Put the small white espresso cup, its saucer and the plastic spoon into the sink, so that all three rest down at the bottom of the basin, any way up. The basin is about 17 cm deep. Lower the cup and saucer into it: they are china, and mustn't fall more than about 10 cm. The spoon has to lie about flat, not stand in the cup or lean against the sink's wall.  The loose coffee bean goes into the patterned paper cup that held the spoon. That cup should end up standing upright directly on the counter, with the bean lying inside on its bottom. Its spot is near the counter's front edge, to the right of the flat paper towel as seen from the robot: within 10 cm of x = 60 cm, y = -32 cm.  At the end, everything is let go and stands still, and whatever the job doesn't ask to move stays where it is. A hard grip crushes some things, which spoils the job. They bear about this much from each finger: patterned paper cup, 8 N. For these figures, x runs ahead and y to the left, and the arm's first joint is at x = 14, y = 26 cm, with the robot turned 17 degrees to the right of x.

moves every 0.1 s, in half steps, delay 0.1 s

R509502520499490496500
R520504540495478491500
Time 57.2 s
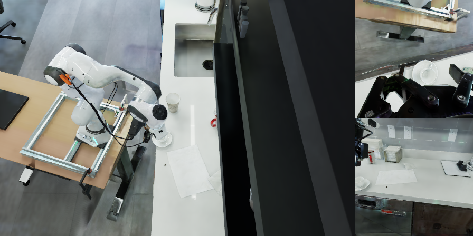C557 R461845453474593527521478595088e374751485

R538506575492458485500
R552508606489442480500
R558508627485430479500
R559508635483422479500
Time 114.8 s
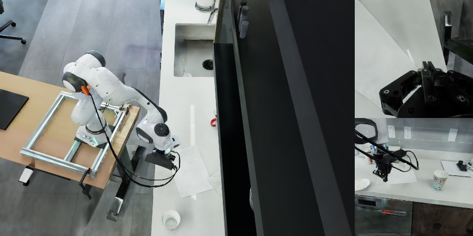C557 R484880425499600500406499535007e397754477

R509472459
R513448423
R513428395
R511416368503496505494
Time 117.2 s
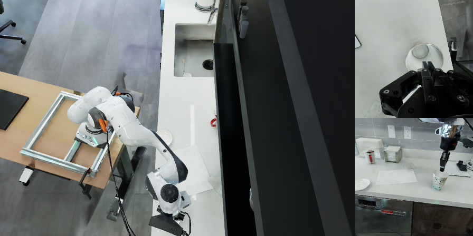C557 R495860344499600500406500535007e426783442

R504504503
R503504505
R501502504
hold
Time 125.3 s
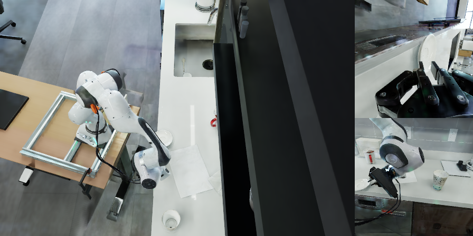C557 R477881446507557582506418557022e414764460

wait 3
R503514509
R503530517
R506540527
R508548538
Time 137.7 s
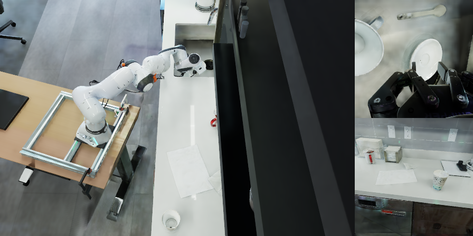C557 R536922644510582557515442580049e442830539

R493326468
R484310473
R478318474
R476330472
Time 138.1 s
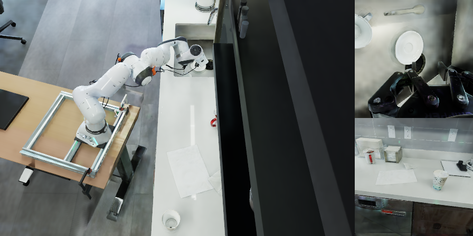C557 R539901642512581558514441579049e442814536

R478368472
R482402475
R483450481
R486484488
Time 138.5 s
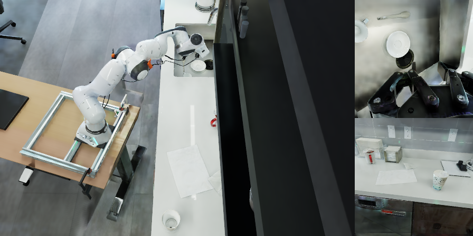C557 R537875639510580559514441579049e438798532

R489502492
R493508495
R494504497
R496498499
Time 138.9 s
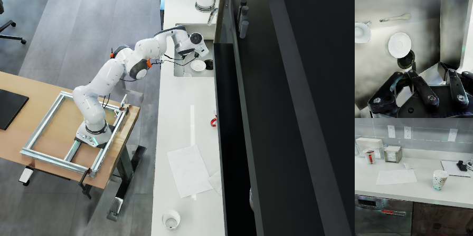C557 R536875638510581558515442580049e437796532

R498494500
R500492502
R500494502
hold
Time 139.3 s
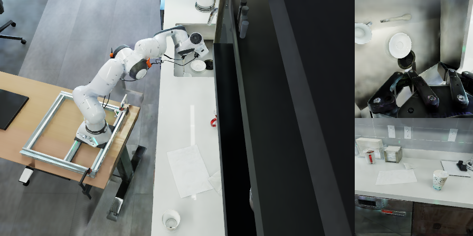C557 R536875638509581557515442580049e437796531

hold
hold
hold
hold
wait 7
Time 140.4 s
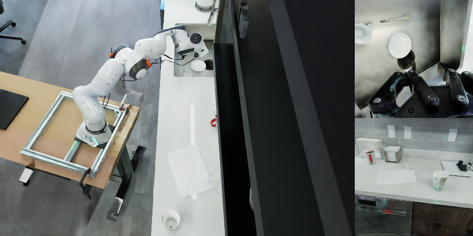C557 R535874638510581558515442580049e437795531

hold
hold
hold
hold
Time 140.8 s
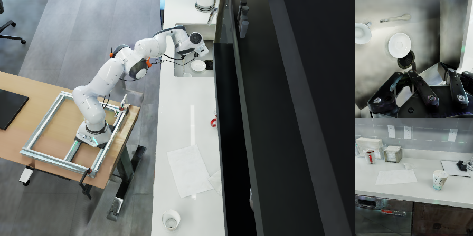C557 R536874638510581558514442580049e437795531

hold
hold
hold
hold
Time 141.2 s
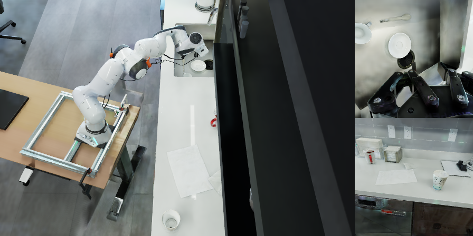C557 R536874638510581558514442580049e437795531

hold
hold
hold
hold
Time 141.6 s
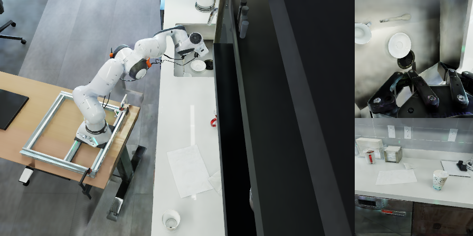C557 R535874638510581558514442580049e437795531

done
